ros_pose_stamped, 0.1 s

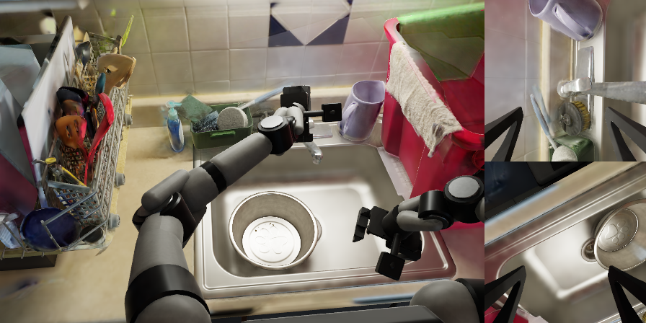R 288 -238 120, 8 16 -98, 43 89 18, 89. L 631 -136 202, 65 -45 -61, -69 -1 -72, 89. Camera -90 95 903, 63 -6 -77, -10 -100 0
right_pose: {position: {x: 0.2876, y: -0.2376, z: 0.1200}, orientation: {x: 0.221, y: 0.971, z: 0.088, w: 0.021}}
right_gripper: {position: 0.0892}
left_pose: {position: {x: 0.6311, y: -0.1358, z: 0.2015}, orientation: {x: -0.570, y: 0.694, z: -0.423, w: 0.121}}
left_gripper: {position: 0.0893}

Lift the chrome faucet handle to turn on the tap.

right_pose: {position: {x: 0.2878, y: -0.2383, z: 0.1202}, orientation: {x: 0.221, y: 0.971, z: 0.088, w: 0.022}}
left_pose: {position: {x: 0.6313, y: -0.1385, z: 0.2005}, orientation: {x: -0.570, y: 0.693, z: -0.424, w: 0.119}}
